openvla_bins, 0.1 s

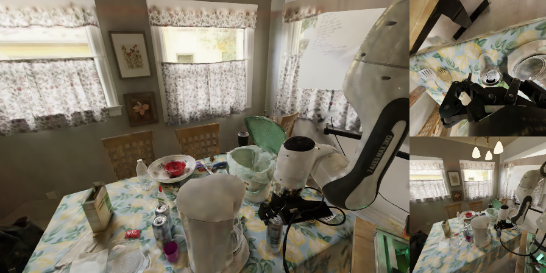R 264 308 611, 5 85 52, -98 14 -12, 88. Camera 663, -7 -93 -36

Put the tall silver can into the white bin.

128 128 128 128 128 128 254
